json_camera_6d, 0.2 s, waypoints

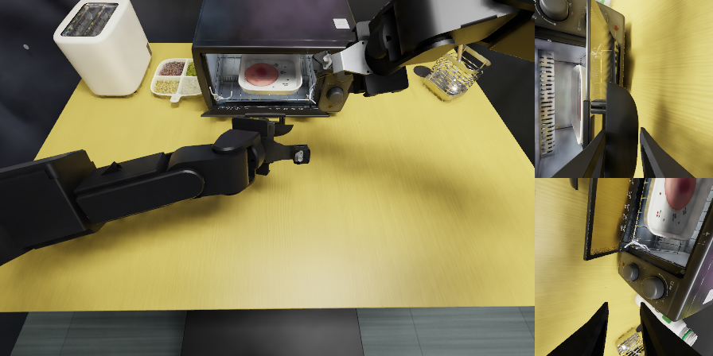R 153 -175 427, -12 -2 99, -19 -98 -4, 30. L 1 -95 491, 35 -46 82, 1 87 49, 31. Base. Camera 470, 1 -50 -87
{"right": {"position": [0.153, -0.175, 0.427], "rotation": [-0.974, 0.192, -0.117, -0.189, -0.981, -0.040], "gripper": 0.030}, "left": {"position": [0.001, -0.095, 0.491], "rotation": [0.938, 0.161, -0.308, 0.012, 0.871, 0.491], "gripper": 0.031}, "base": [0.000, 0.000, 0.000]}

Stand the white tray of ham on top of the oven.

{"right": {"position": [0.125, -0.176, 0.430], "rotation": [-0.977, 0.177, -0.115, -0.179, -0.984, 0.002], "gripper": 0.030}, "left": {"position": [0.003, -0.080, 0.502], "rotation": [0.934, 0.191, -0.301, 0.009, 0.831, 0.557], "gripper": 0.030}, "base": [0.000, 0.000, 0.001]}
